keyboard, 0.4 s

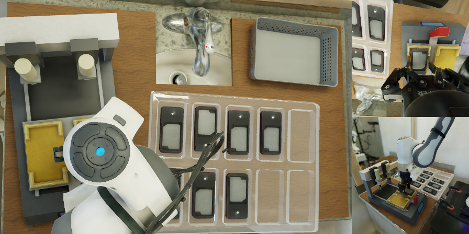R 11 773 -14, 0 100 -1, -99 -1 -13, 69. Camera 868, 23 97 7, 97 -23 0

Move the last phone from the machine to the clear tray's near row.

> d2 x4
